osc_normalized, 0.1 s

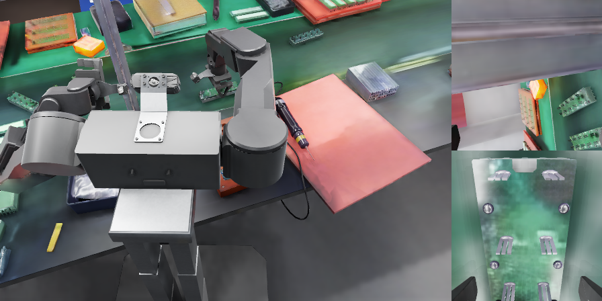R 582 -98 25, 1 -1 -100, 90 43 0, 69. L 364 237 257, 93 -2 -35, -35 -1 -93, 100. Camera -439 -155 928, 62 2 -78, 2 -100 -1

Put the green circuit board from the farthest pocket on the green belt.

[-0.009, 0.011, 0.061, 0.007, 0.006, 0.001, -0.41, 0.000, 0.000, 0.000, 0.000, 0.000, 0.000, -0.97]
